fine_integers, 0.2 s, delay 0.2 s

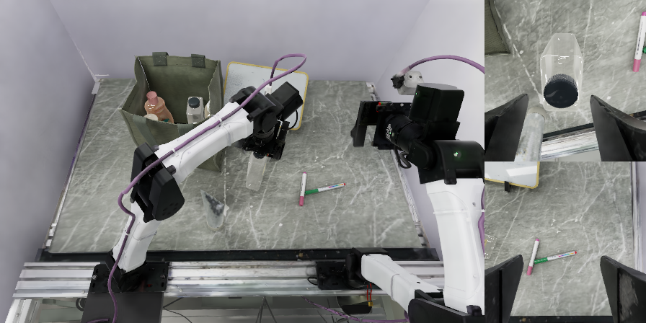R 280 -301 319, 82 2 -57, 2 -100 0, 88. L 302 -42 182, 37 -11 -92, -32 -95 -1, 72. Camera -126 34 852, 51 -4 -86, -1 -100 4
27964,-30070,31940,-27773,-215,-14471,8818,30215,-4161,18197,29924,-4931,6026,7187

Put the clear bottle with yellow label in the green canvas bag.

27964,-30054,31952,-27749,-231,-14477,8780,30582,-4593,16505,29689,-4986,6276,7220
